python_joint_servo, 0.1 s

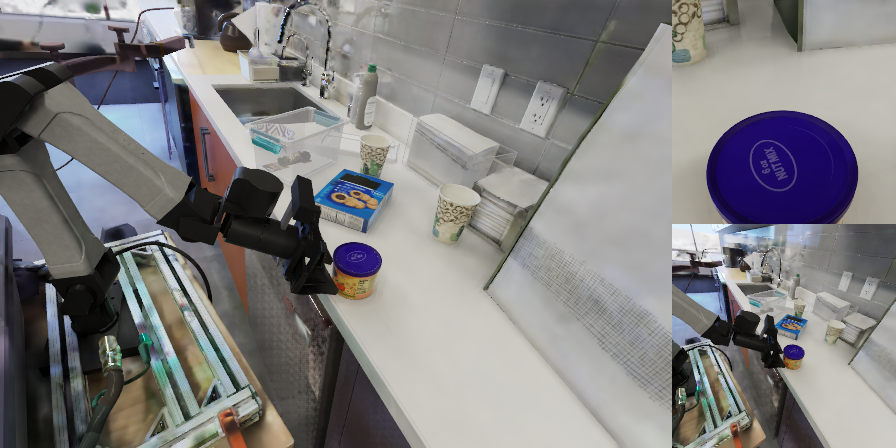R joints -14 81 36 24 0 0, 393 -97 23, 91 -22 -36, -24 -97 -1, 74. Camera 195 -512 455, 36 74 -57, 93 -36 11
arm.servo_j([-0.243, 1.413, 0.624, 0.422, -0.001, 0.002])
arm.gripper.move(0.074)

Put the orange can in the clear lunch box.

arm.servo_j([-0.245, 1.457, 0.701, 0.435, -0.012, 0.001])
